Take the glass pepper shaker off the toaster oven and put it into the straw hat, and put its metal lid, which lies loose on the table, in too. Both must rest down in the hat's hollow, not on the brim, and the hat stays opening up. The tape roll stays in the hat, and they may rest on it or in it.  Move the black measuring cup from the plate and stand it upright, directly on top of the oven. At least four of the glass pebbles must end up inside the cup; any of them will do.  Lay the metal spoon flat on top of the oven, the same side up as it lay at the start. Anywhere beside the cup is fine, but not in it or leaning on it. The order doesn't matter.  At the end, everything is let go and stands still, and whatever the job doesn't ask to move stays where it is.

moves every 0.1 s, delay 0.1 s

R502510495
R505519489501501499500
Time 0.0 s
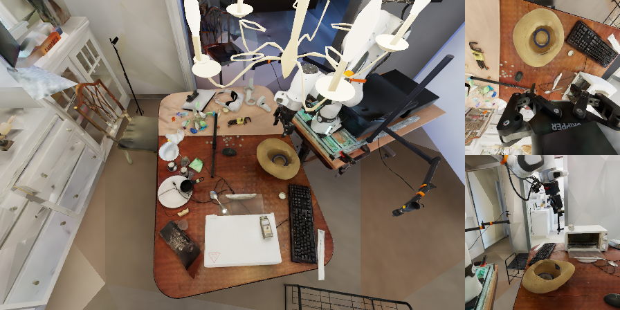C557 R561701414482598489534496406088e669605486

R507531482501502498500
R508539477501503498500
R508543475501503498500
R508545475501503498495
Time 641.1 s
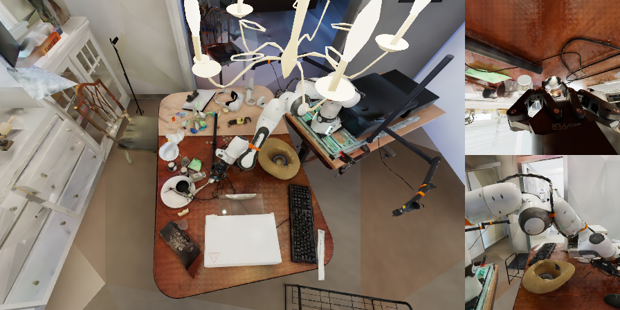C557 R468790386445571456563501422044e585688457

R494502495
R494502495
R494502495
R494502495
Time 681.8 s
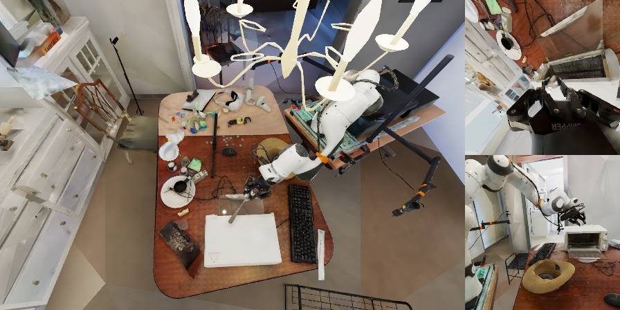C557 R518730338441577476577545455044e639641421

R476498535510500507490
R474500536511500508490
R476502533511500507490
R474503534511499507490e494504499
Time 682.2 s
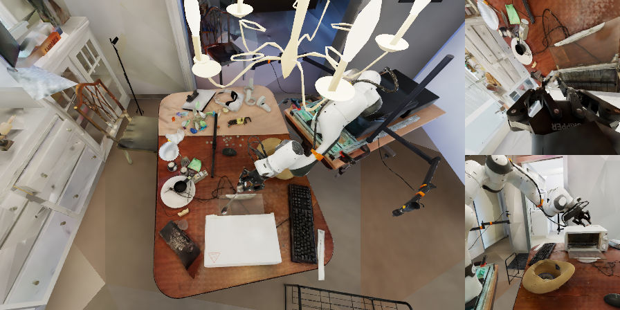C557 R511729349436575485573554459044e639641421

R473504534512499507490e493506499
R475503531510499507490
R473504532510498506490
R471506533510496505490
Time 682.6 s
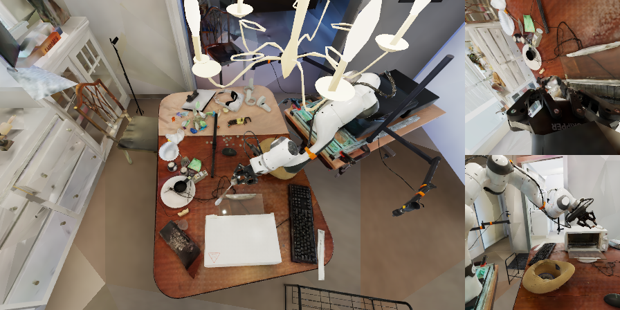C557 R503730358431572494570563466044e638643420

R473506529509496504490
R471507530509494504490
R468506530510493504490
R471506524508493504490
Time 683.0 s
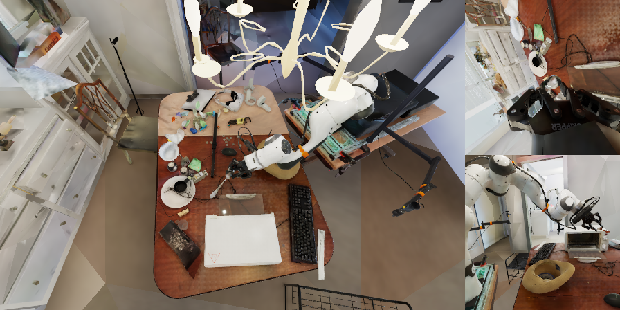C557 R496732369430571500569568475044e634645420

R469507524509493504490
R468509524509492504490
R471508519508493504490
R469510520508493504490
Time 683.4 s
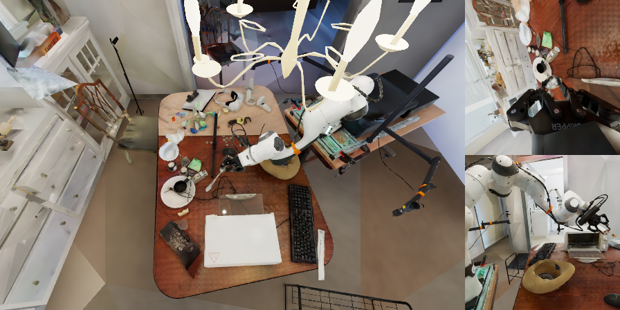C557 R488734379428569505568572485044e630647421

R467512521509492504490
R471511517508492503490
R469512519508492503490
R467513521508492503490
